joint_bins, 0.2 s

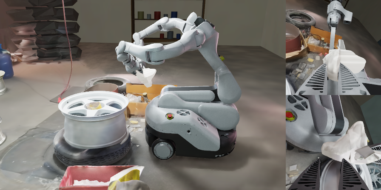R joints 58 -54 -142 -69 -37 79 -20, 391 -183 512, -22 71 -67, 25 70 67, 63. L joints -22 57 76 -108 -67 47 -52, 403 -40 574, -22 -77 -60, -92 -4 39, 30. Camera 109 1775 1073, 14 -93 -34, -99 -15 0

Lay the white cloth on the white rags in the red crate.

137 138 110 132 106 128 92 156 128 128 128 128 128 128 128 45
